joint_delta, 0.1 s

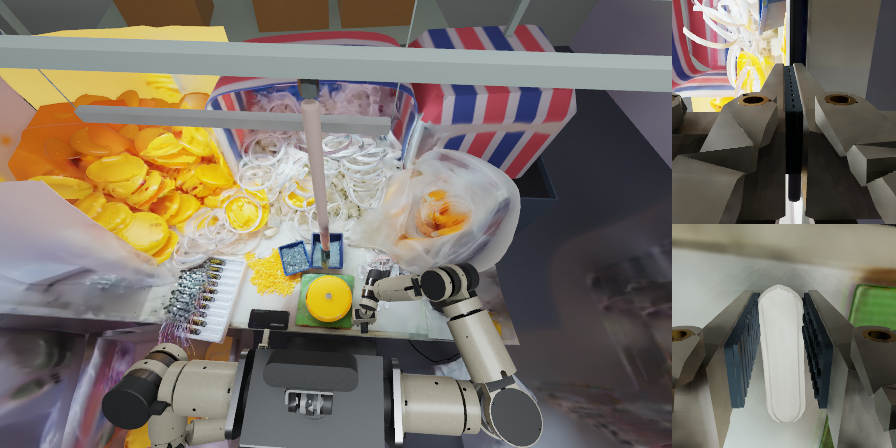R joints 6 111 119 77 -55 33 -112, 242 -128 24, -1 0 -100, -12 99 0, 19. L joints -42 -86 146 -72 145 85 -40, 185 249 9, 100 0 0, 0 0 -100, 0. Camera 33 -43 1219, 48 3 -88, 6 -100 0

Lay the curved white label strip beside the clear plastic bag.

R550474530532511519502494
